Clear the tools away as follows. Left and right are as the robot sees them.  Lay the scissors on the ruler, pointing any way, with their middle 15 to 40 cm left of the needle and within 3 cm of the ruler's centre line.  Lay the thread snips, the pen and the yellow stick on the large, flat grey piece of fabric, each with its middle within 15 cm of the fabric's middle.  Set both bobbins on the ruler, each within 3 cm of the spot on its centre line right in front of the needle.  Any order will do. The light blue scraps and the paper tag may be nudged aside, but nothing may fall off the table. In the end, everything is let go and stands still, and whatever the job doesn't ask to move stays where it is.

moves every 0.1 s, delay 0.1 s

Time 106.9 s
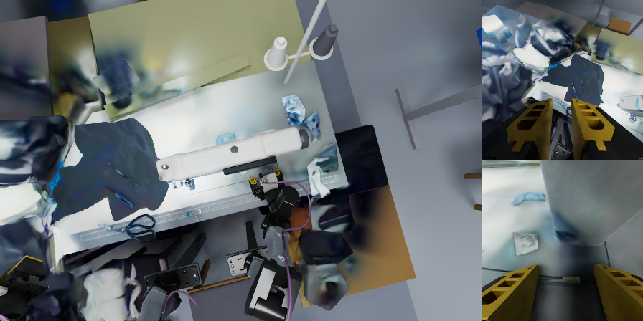C585 R520737257474561575594499534071 L377641205455570555577500564022

R497507493497502501500
R499504496
R500503497
R500503497
R500503497
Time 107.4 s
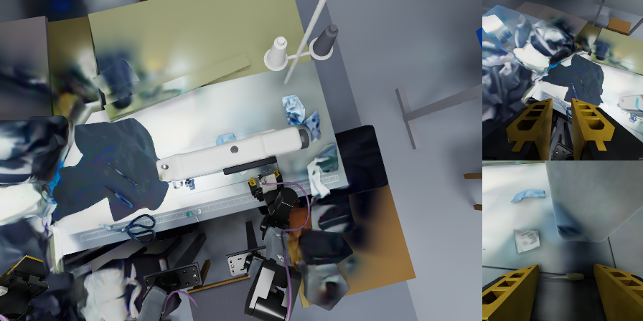C585 R520738255474562574594500533071 L377641205455570555577500564022

R500503497
R500503498
R500503498
R500503498
R499502498
R499502498
R499502498
R499502498
R499502498
R499502498
R499502498
R499502498
R499502498
R499502498
R499502498
R499502498499499500460
R499502498499500500460
R500501499499500500460
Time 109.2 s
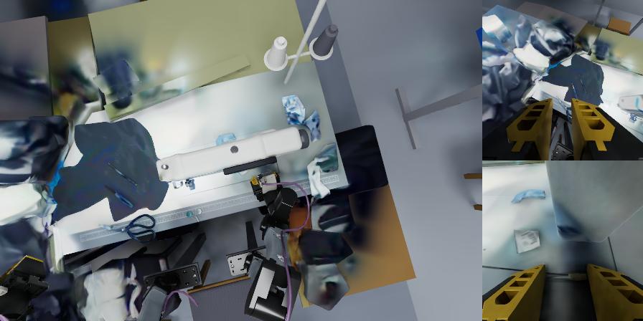C585 R519738256474562574594500533050 L377641205455570555577500564022

R500501499499500500460
R500501499499500500460
R500501499499500500460
hold
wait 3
R501491496
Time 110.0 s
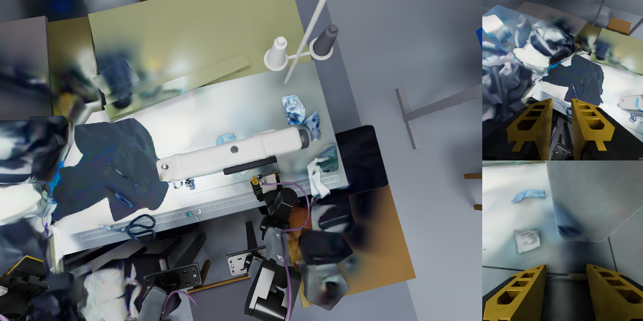C585 R519738255474562574594500533050 L377641205455570555577500564022

R502482493
R497473490501499500490
R494466492505498499490
R483463494509496499490
R474466494509495499490
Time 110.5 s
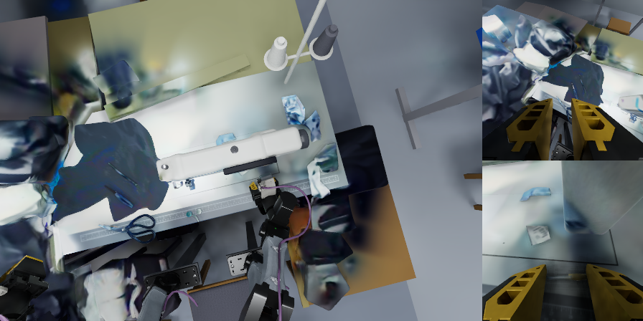C585 R517732249474565571595502533050 L377641205455570555577500564022

R476475497508495500490
R474478499507495500490
R471479501507494500490
R469477502509493500490
R467478502509493501490
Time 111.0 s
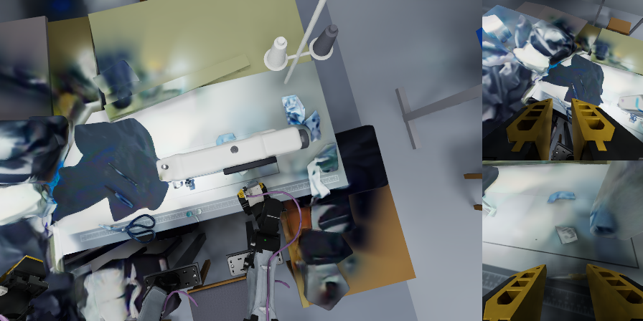C585 R503729243466566567590501544050 L377641205455570555577500564022

R467480501508493501490
R472482503508494501490
R471481504508494501490
R468482503508494501490
R472481505508494502490
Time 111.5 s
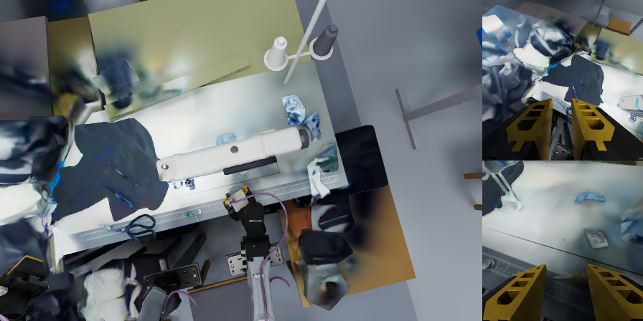C585 R490729238459568560583501556050 L377641205455570555577500564022

R470479505508494503490
R468479505508494503490
R470477507509495503490
R466475507509494504490
R464473507509495504490
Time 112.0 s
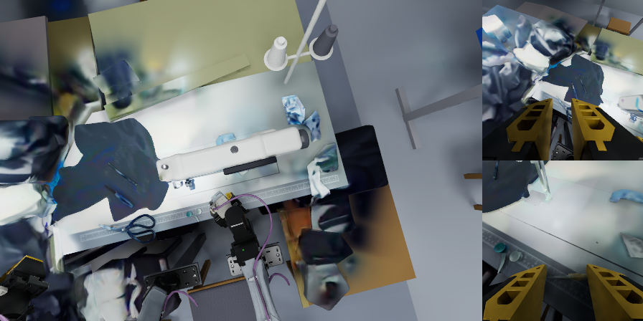C585 R479731231454572552575501566050 L377641205455570555577500564022

R467472510509496505490
R463469510509495506490
R460467510509496507490
R462467512509496507490
R457466510509496508490
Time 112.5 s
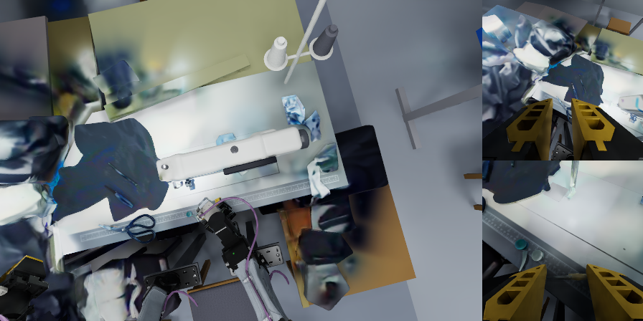C585 R468731224451575543566500575050 L377641205455570555577500564022

R455466510508497508490
R455466510508498508490
R450465514508499509490
R448465519507501509490
R445465520507501509490
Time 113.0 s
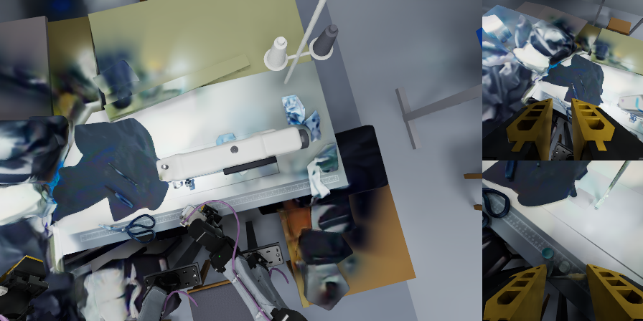C585 R456730221451578538560498580050 L377641205455570555577500564022

R443464525507502510490
R442465529507504510490
R447468529506504510490
R447469532507505511490
R447470535507506511490
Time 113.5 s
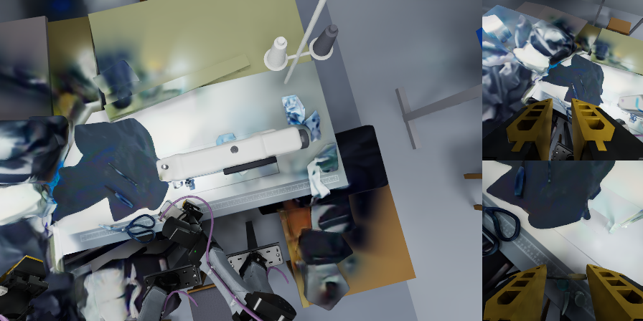C585 R441727225453579538560497580050 L377641205455570555577500564022

R448471535507506511490
R447472538507507512490
R448473540507507512490
R451474540507507512490
R452475542507507512490
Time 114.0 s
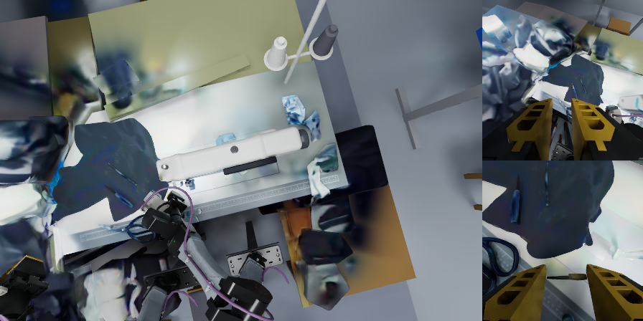C585 R427726234456579542564495576050 L377641205455570555577500564022

R453475544507508512490
R455476543507508512490
R457478546507508512490
R458479548508509512490
R460480546508508512490
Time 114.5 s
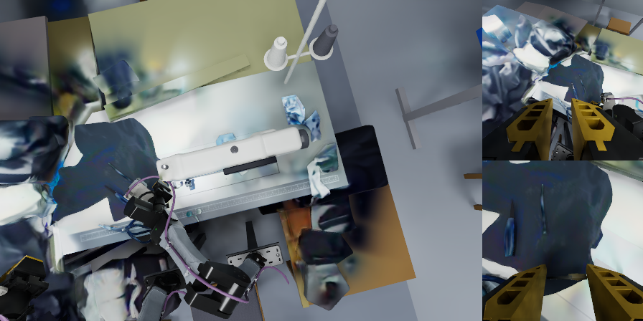C585 R415726244457578546569495572050 L377641205455570555577500564022

R462480550508509512490
R463480553508510512490
R466480550508509512490
R467482551509509513490
R467483551509509513490
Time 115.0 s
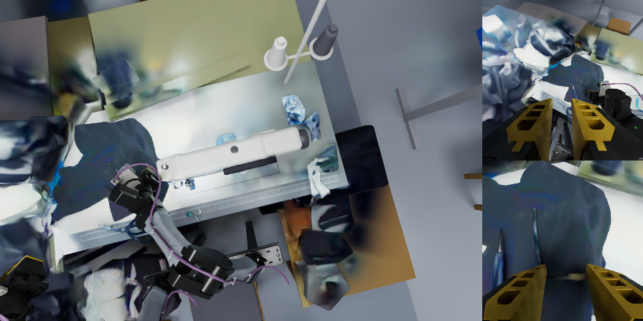C585 R405727256459575552574495567050 L377641205455570555577500564022

R471482544508508512490
R473481543508508512490
R475481542508507512490
R473482544509507513490
R476485543508507512490
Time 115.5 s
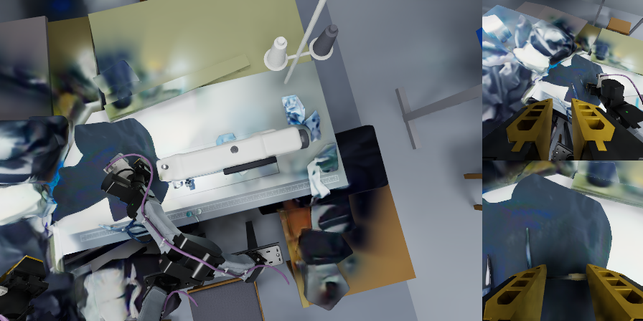C585 R397728266460572557578495562050 L377641205455570555577500564022

R479492539508507512490
R480495535508506512490
R484493529508505511490
R484492527508504512490
R483487527509504513490
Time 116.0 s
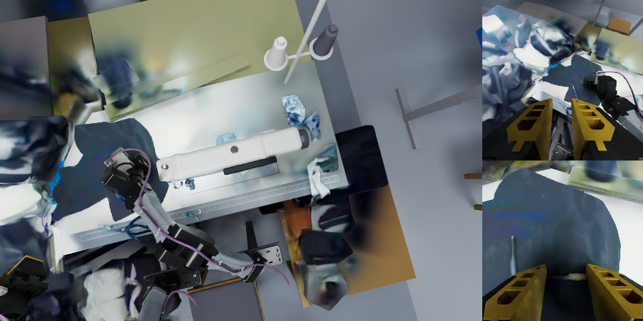C585 R396736270463573557580494559050 L377641205455570555577500564022

R482485527510504514490
R482485527510504514490
R484486525509503514490
R485489524508503513490
R486492523508503512490
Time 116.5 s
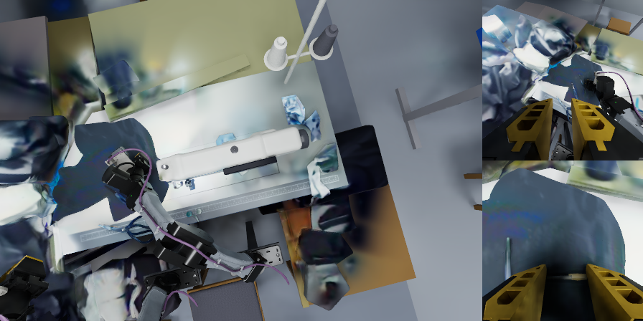C585 R395737271462571559581494559050 L377641205455570555577500564022

R487495522507503512490
R488496521507503511490
R489496520507502510514
R491496519506502509512
R491496519506502509510
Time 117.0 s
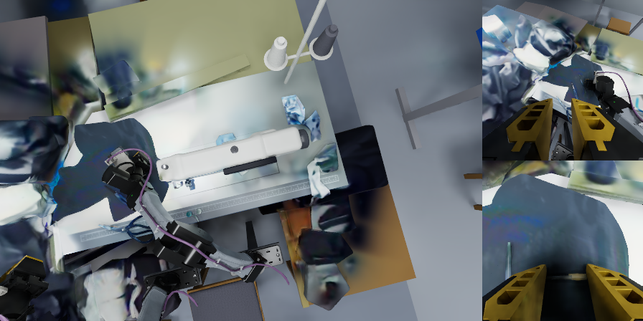C585 R394737272461569560581496558061 L377641205455570555577500564022

R491497518505502509500
R491496518505502509500
R492496516505502508500
R494496513504501506500
R495496510503501505500
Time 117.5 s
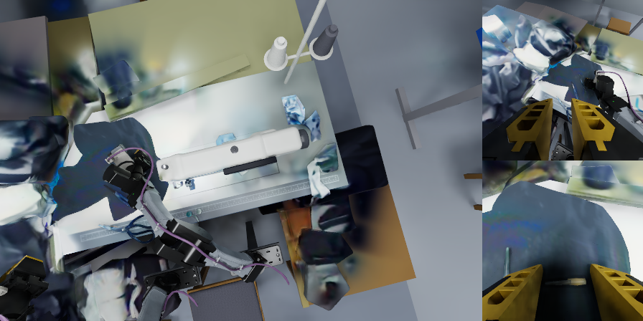C585 R392737275458565563582498557061 L377641205455570555577500564022

R496496506502500503500
R497496503
R498496501
R498496500
R498496500
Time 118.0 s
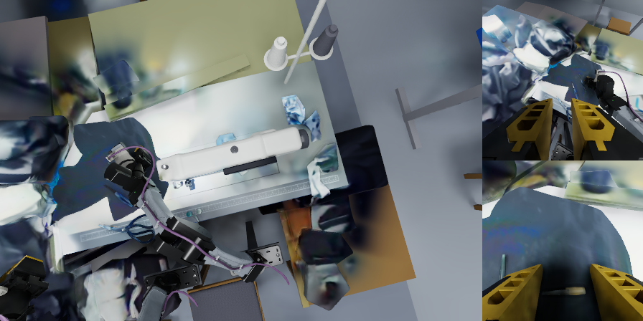C585 R392737276457564564583499556061 L377641205455570555577500564022

R498496500
R498496500
R498496500
R499496500
R498496499
R498496499
R499497499
R499497499
R499497499
R499497499
R499497499
R499497499
R499497499
R499497499
R499497499
R499497500
R499497500
R499497500
R500474498
R502451496
R508430489
R512411484
R509424488503501503500
R507452493502501502500
R505486495
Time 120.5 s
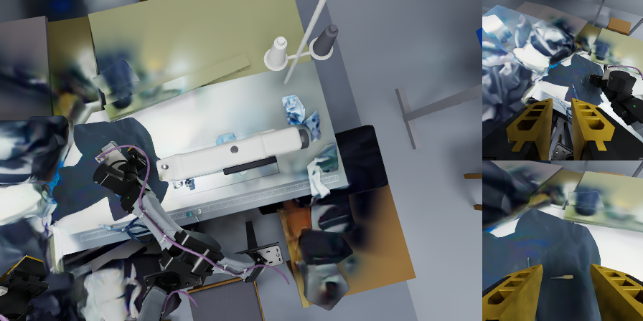C585 R394713274455561565583501557061 L377641205455570555577500564022

R505504495498501497500
R503503496498501498500
R502500497
R501499497
R500498498
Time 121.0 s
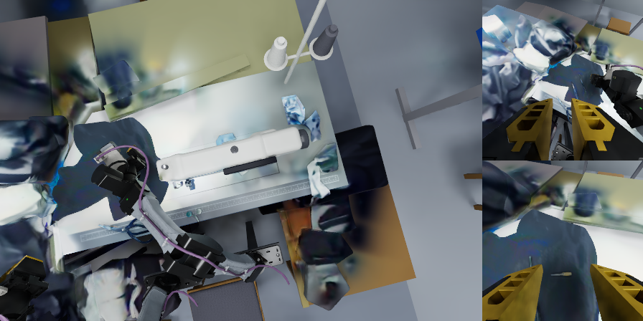C585 R396714273457564564582499557061 L377641205455570555577500564022

R500497499
R500496500
R500496501
R501496501
R500496501
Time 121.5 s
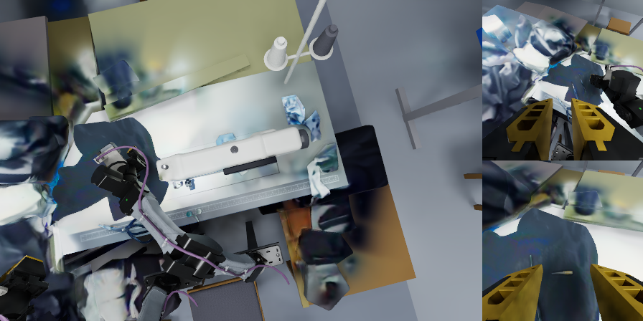C585 R396715273457564564583500556061 L377641205455570555577500564022

R500496501
R500496501
R500497500
R500497500
R500496500
R500497500
R500497500
R499497500
R499497500
R500497500
R500497500
R500497500
R500499500
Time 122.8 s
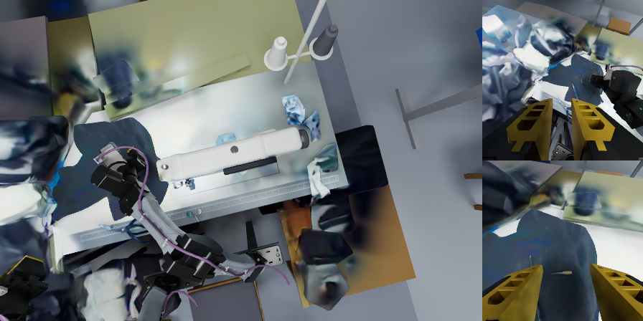C585 R396714273457564564583499556061 L377641205455570555577500564022

hold
hold
hold
hold
hold
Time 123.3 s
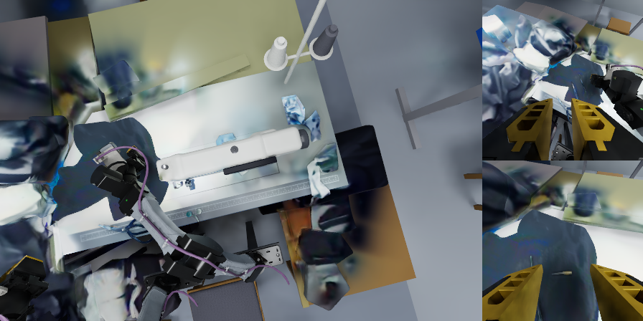C585 R396713273457563564583500556061 L377641205455570555577500564022

hold
hold
hold
hold
hold
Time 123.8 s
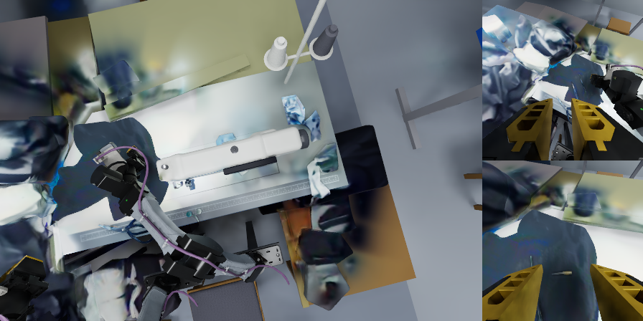C585 R396713273457563564583500556061 L377641205455570555577500564022

hold
hold
hold
hold
hold
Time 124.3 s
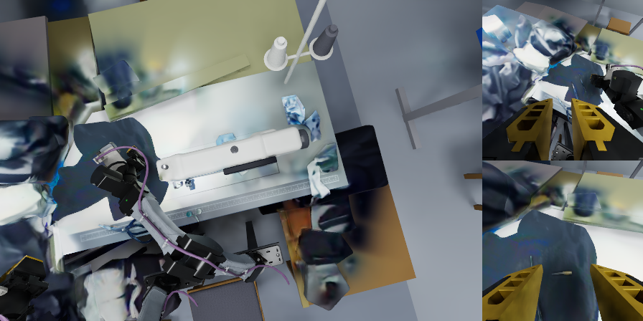C585 R396713273457563564583500556061 L377641205455570555577500564022

done
